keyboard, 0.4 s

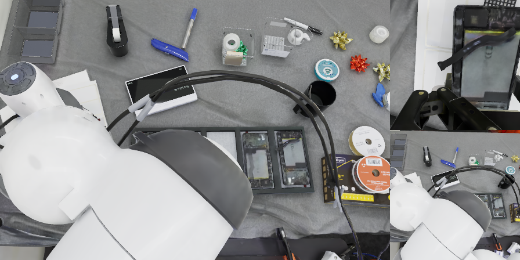R -268 842 285, 0 100 3, -41 -3 91, 76. Camera 899, 6 93 35, 100 -7 0

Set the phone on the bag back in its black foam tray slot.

> d60 r1 s5 q9 x40
